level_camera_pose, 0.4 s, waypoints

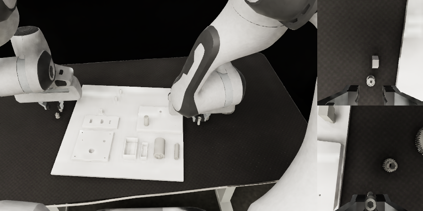R 135 676 588, 1 100 0, 100 -1 6, 12. L -344 669 633, 0 100 0, 100 0 7, 28. Camera 726, 0 73 69, 100 0 0
R534669397501600500600499506012 L414667408500600500600500507028

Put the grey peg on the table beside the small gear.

R543670390500600500600500508000 L414667408500600500600500507030
